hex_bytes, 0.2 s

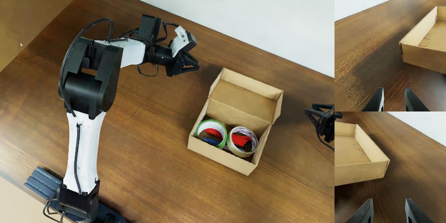R 412 709 382, -55 37 75, 83 14 54, 33. L 85 720 549, 90 43 4, 13 -19 -97, 21. Camera 811, 0 88 47, 100 0 0

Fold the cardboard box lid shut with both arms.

800800800800800800A808048117FA8148077EEC9C
